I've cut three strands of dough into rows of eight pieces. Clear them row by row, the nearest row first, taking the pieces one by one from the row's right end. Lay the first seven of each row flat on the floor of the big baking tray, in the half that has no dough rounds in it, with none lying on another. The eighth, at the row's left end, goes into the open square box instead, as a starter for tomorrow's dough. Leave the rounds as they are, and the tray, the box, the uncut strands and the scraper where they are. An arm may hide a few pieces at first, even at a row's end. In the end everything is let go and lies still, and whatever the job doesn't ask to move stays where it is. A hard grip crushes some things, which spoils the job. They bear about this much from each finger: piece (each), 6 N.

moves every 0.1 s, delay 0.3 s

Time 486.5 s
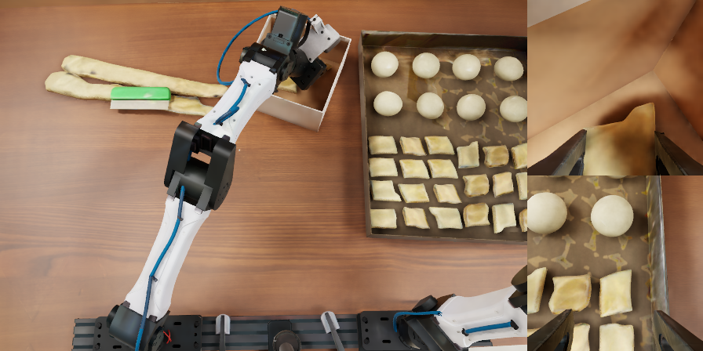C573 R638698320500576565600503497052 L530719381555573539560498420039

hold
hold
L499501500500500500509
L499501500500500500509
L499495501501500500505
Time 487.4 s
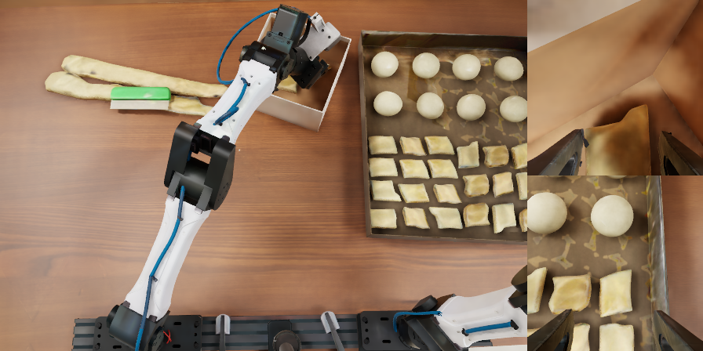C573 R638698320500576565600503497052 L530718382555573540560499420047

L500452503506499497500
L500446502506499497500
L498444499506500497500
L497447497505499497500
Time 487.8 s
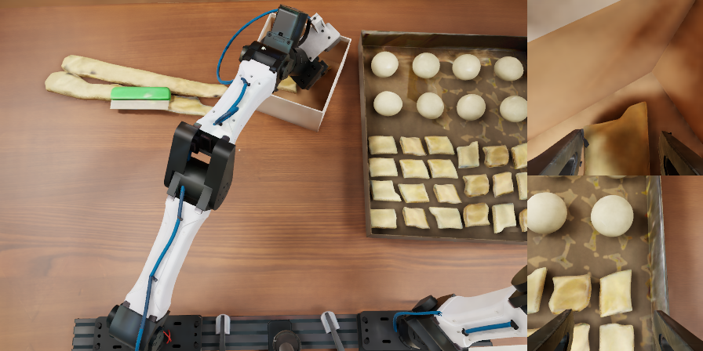C573 R638698320500576565600503497052 L530717381555573540560498420047

L495450494504499498500
L492456488
L490462484
L487461479
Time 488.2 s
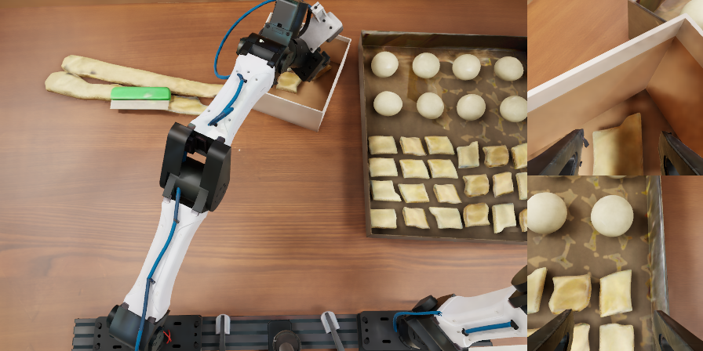C573 R638698320500576565600503497052 L530707381557571542560500420047

L485458477501499500500
L482457473501499500500
L480459470500499500500
L478469469
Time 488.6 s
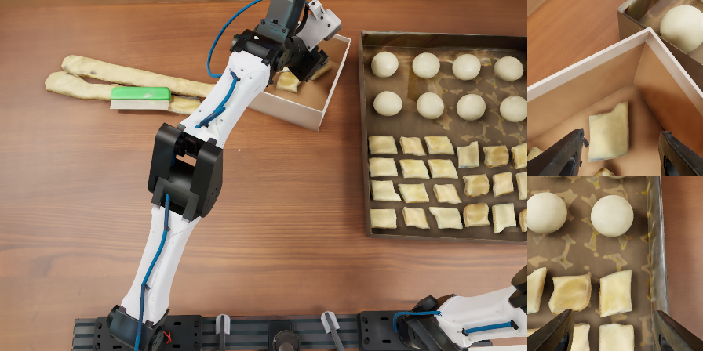C573 R638698320500576565600503497052 L527700376556572541560499420047

L479479471500500500500
L483486476
L485489480500500500540
L486489484501499499540
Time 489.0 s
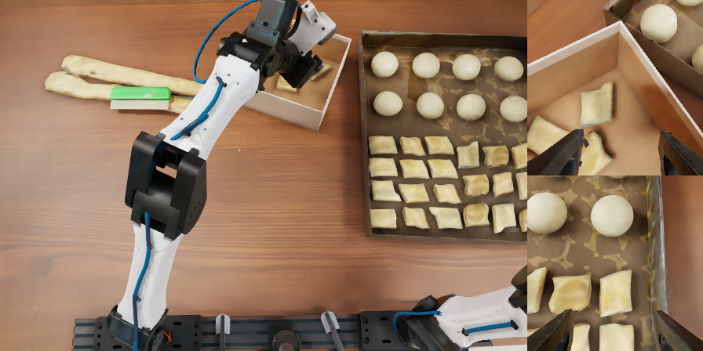C573 R638698320500576565600503497052 L523691367556573540559498420047

L487488486502499499525
L488487488502499499507
L489487490
L490487490
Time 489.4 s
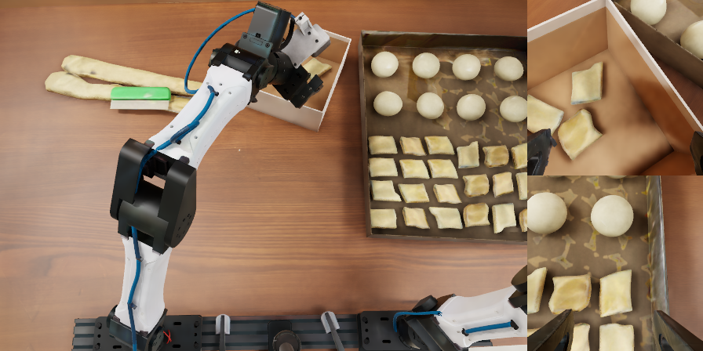C573 R638698320500576565600503497052 L520692361555574538559498419089

L490488490503499498500
L489488490503499498500
L490488491
L491488493
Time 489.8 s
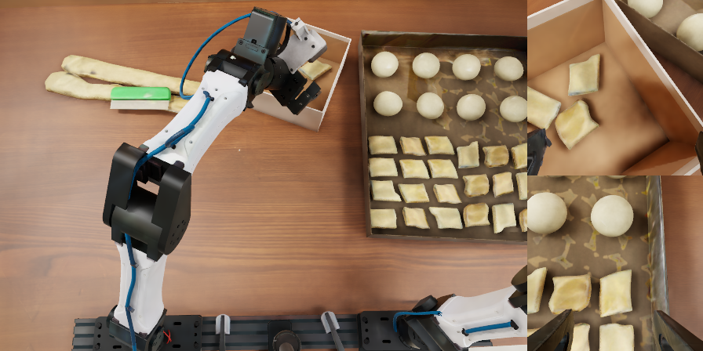C573 R638698320500576565600503497052 L518692358555575538559498419093

L493488495
L494488496
L494487496
L494487496
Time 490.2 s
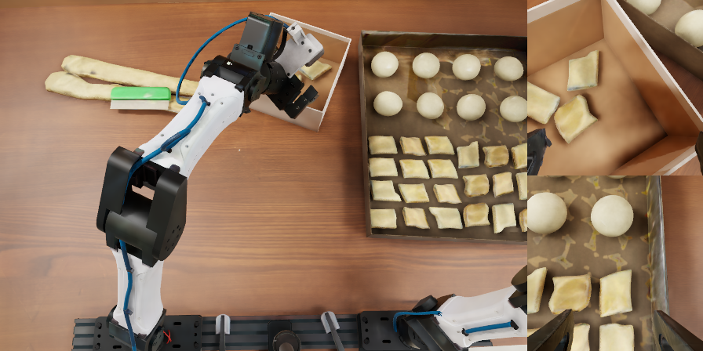C573 R638698320500576565600503497052 L517692357555574538559498419093

L495488498
L497493499
hold
L499504499
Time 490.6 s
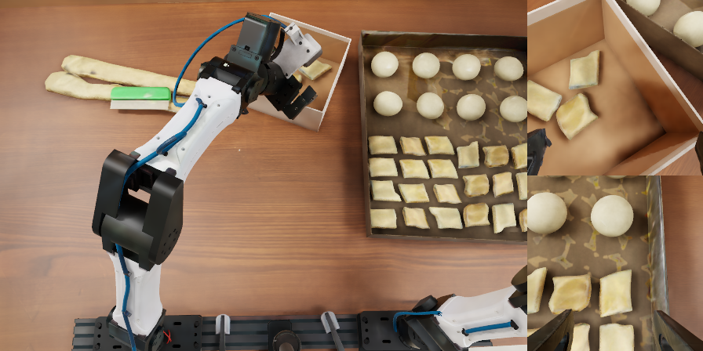C573 R638698320500576565600503497052 L516690356556573540559498420093

L500503499
hold
hold
hold
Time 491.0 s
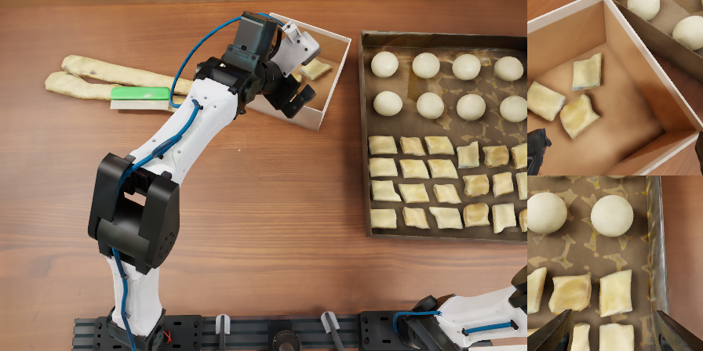C573 R638698320500576565600503497052 L515688356556572540560499420093

hold
hold
hold
hold
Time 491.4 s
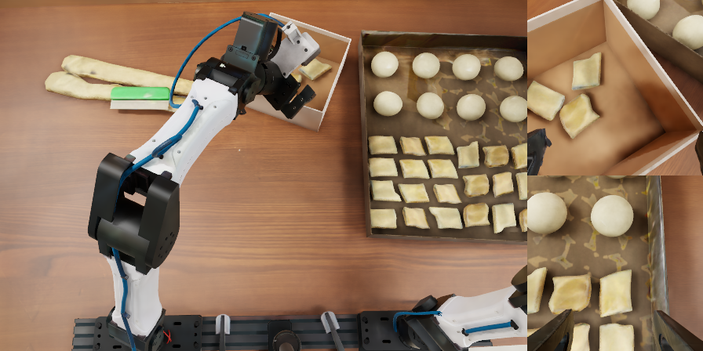C573 R638698320500576565600503497052 L515689356556573540560499420093

hold
hold
hold
hold
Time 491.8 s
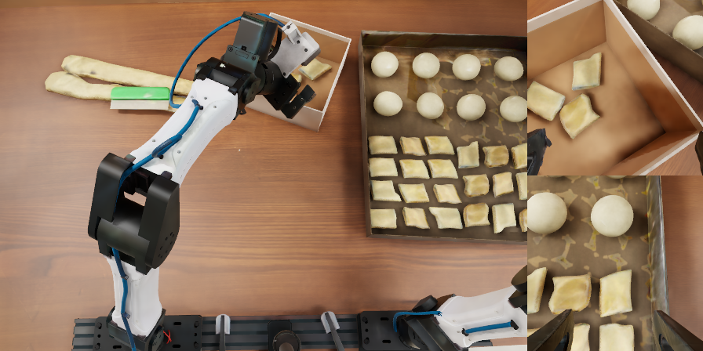C573 R638698320500576565600503497052 L515689356556573540560499420093

hold
hold
hold
hold
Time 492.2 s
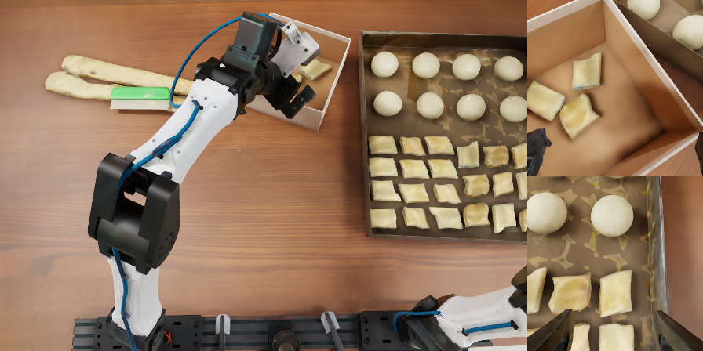C573 R638698320500576565600503497052 L515689356556573540560499420093

done
